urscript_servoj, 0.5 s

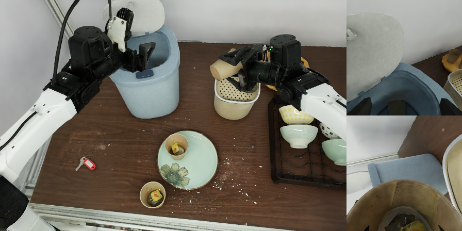R joints 24 116 93 -5 -31 83, 491 -83 223, 48 78 -40, -31 -27 -91, 64. L joints -24 102 92 -7 7 2, 504 156 320, 82 -49 -30, -51 -86 0, 80. Camera -2 7 862, 46 8 -89, 4 -100 -7
servoj([0.4143, 2.0193, 1.6304, -0.0831, -0.5493, 1.4460]) # right
rq_move(81) # right
servoj([-0.4214, 1.7843, 1.6075, -0.1294, 0.1184, 0.0361]) # left
rq_move(38) # left

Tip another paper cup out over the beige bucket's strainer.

servoj([0.4509, 2.0731, 1.6364, -0.0735, -0.5316, 2.0294]) # right
rq_move(88) # right
rq_move(36) # left
